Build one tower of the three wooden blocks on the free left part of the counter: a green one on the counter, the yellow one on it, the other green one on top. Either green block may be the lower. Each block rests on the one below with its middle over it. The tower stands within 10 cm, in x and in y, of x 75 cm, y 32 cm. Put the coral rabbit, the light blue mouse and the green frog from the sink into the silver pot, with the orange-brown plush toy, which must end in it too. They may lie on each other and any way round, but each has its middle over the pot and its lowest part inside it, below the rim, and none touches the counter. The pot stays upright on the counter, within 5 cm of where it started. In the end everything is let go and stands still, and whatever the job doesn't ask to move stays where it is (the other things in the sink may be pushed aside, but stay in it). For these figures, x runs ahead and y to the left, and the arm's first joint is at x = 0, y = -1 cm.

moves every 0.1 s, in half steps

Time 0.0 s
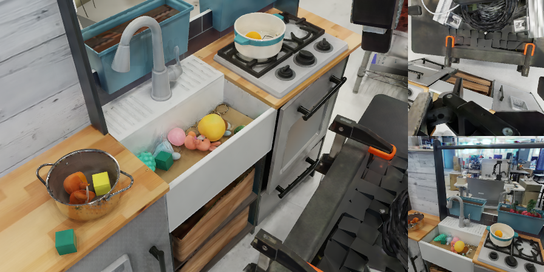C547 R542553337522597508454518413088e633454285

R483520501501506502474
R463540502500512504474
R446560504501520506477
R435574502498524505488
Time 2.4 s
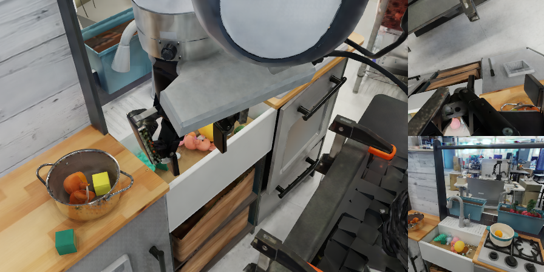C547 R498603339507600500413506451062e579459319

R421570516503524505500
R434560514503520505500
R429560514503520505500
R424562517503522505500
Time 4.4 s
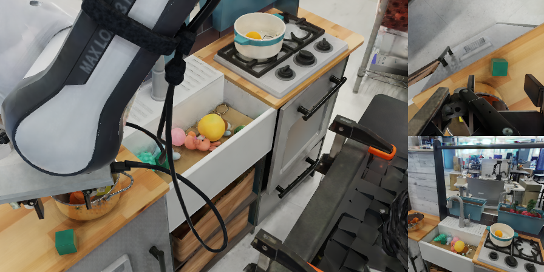C547 R449634342498600498404498473062e543497329

R462520514505502496500
R467516514505502496500
R471512514505502496500
R473512513505502496500
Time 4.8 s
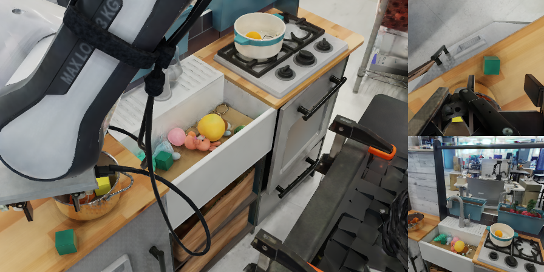C547 R445636342498600498404498473062e541501329

R475510512505502496500
R477510511503502496500
R481510511502502495500
R487508511502502495500
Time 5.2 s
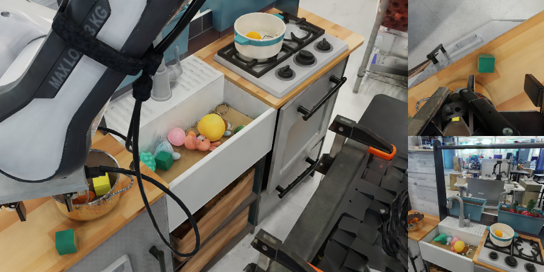C547 R442637343498600499404498473062e540504328

R491506509502502495500
R494504505
R495504504
R497502504
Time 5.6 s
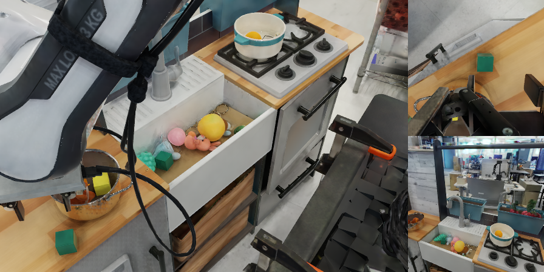C547 R442638343499600499404499474062e539505328

R498502505
R498502505
R498502505
R499502503
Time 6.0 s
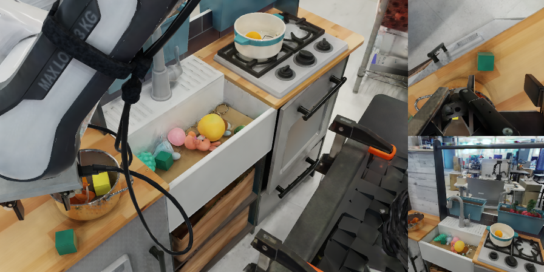C547 R441638344500600499404500474062e539506328

hold
hold
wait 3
R501518502
R502538504500502500500
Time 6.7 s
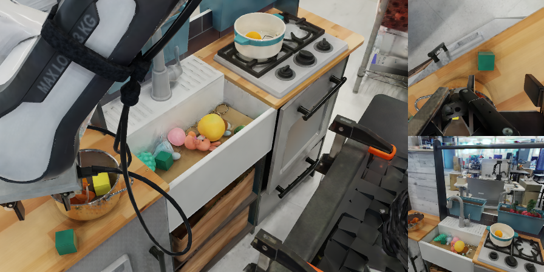C547 R442639344501600500403501474062e538507328

R501566506
R497588508501504502500
R492590506
R487584506501504506500
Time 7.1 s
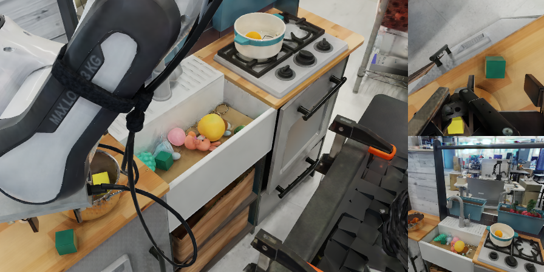C547 R444649345503600500403503476062e537514328

R484572503501502506500
R482560504501502506500
R481544502501500506500
R481536502501500506500
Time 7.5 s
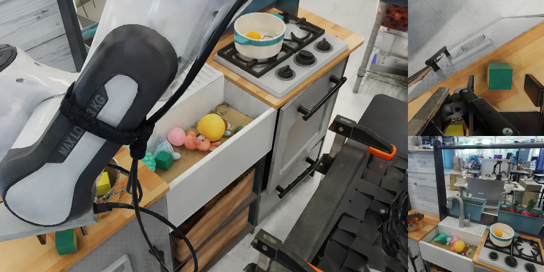C547 R444658345503600500403503476062e535521328

R483530501501500506500
R486528502501500506500
R487526502501500506500
R487522502501500506500
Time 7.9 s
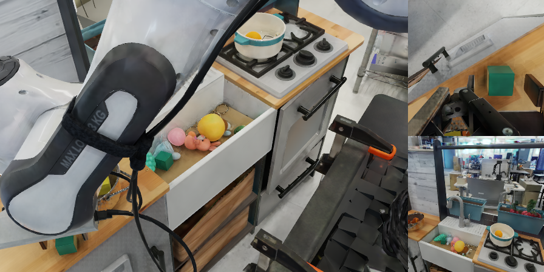C547 R443662345503600500403503476062e535525328

R490520503499500507500
R494518501499500507500
R494514501499500507500
R494510501501500506500
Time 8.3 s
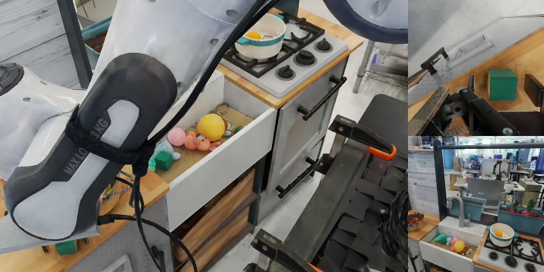C547 R444664345503600500403503476062e535526328

R492506502501500506460
R492502502501500506460
R492502502501500506460
R492502502500500504460
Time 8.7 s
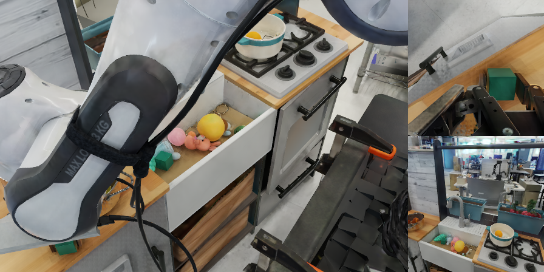C547 R443664345502600500403502476033e534527328

R496504500500500504463
R497504499499500503472
R500504500499500503472
R502504499498500501472
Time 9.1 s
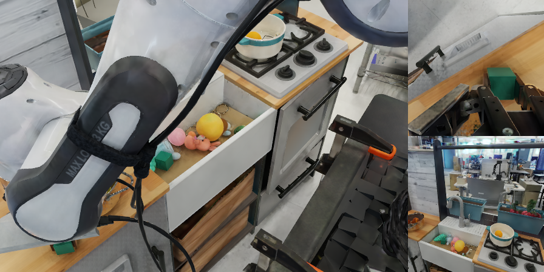C547 R442664345500600501403500476028e534527328

R504504498
R505504497
R505504497
R505504497
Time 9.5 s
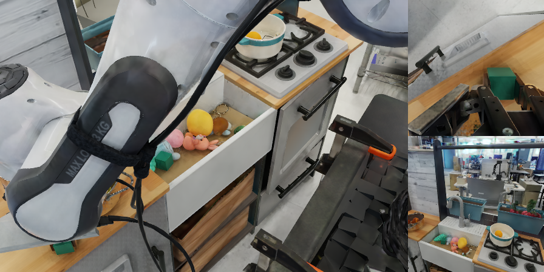C547 R442664345500600500403500477028e535527328

R505500497
R505498497
R505498497
R505498497
R505498497
R505498497
R505498497
R505498497
R505498497
R505498497
R505472497
R507448497
R509402496
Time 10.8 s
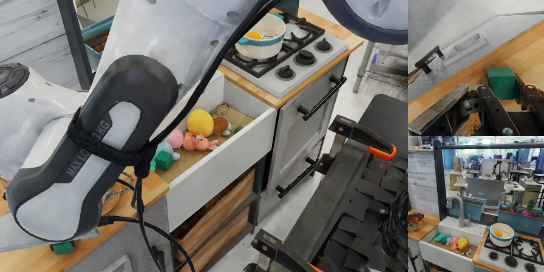C547 R442663345499600500403499477028e535525328

R509360496
R503362492499486498490
R503382488498474496490
R507420483498460492490
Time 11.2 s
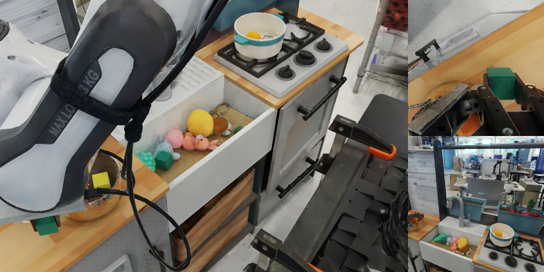C547 R439648345497600501404497471028e536515327

R509452482498450492490
R507470488498444492490
R504476494499442494490
R496476497502442495490
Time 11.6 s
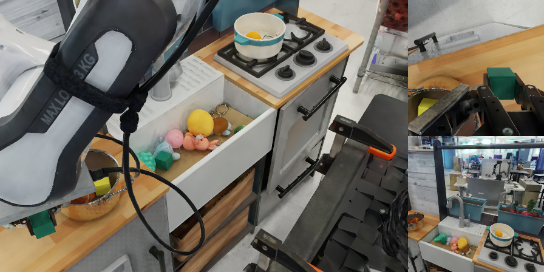C547 R439645343498600499414498448028e537513328

R489476501502442495490
R482478500502440495490
R478480500503440496490
R474486501503440496490
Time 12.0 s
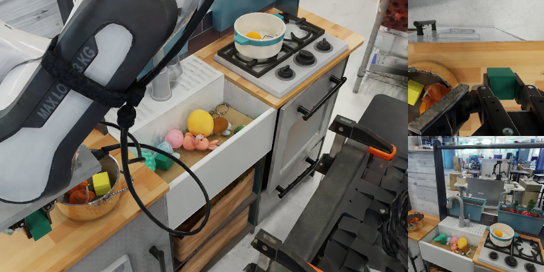C547 R437644341499600499432499427028e537514329

R473492504503442496490
R471494505503442496490
R470496508501442497490
R471496509501442497490
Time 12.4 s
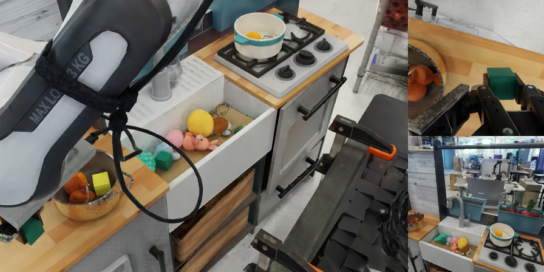C547 R434645339499600499455499411028e536517329

R473496508504442498490
R474496510504442498490
R476498509504442498490
R474508510504450498490
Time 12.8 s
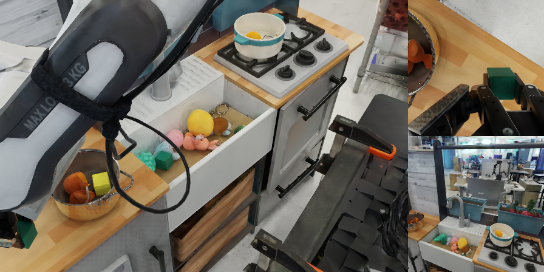C547 R432646338499600499481499402028e536522330

R469518510504456498490
R473538513504470498490
R478552515504482498490
R482554518504490498490
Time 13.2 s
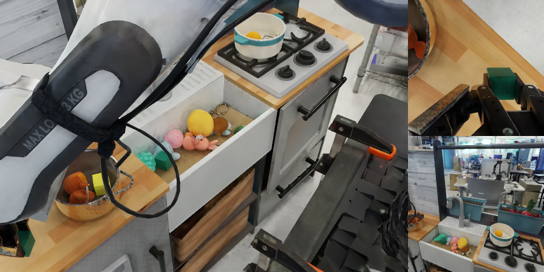C547 R430653338499600498494498400028e535530329

R484538517504494498490
R484528519505496497490
R484518519505496497490
R484512519505496497490
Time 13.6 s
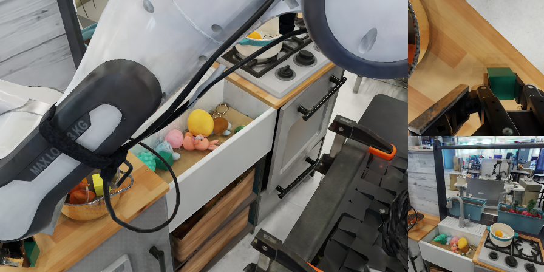C547 R430660338499600498495497400028e535538327

R487510519505496497490
R489508519505496497490
R491508518505496497490
R491502518505496497490
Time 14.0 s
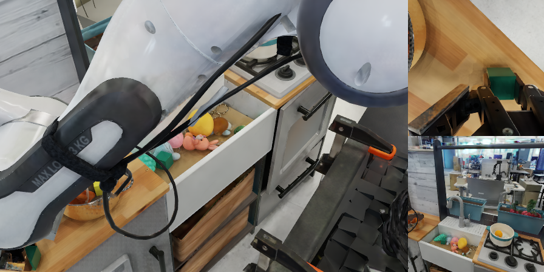C547 R430663338499600498495498400028e535542326

R495498518505496497490
R499496516505496497490
R501496517505496497490
R501496517505496497490
R501496517505496497490
R501496517505496497490
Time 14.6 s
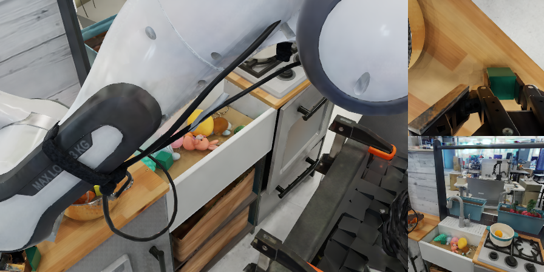C547 R429664338498600498495498400028e535543326

R501496517505496497490
R501496515505498497490
R502496513
R500496509
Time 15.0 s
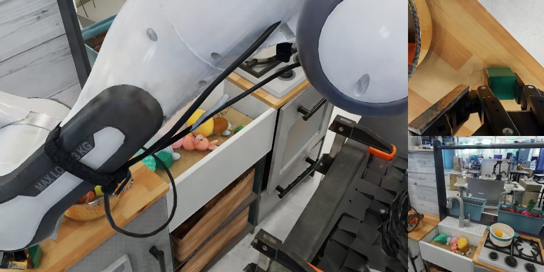C547 R430664339499600500497500400028e535543326

R498496505
R498496501
R497496499
R498496496
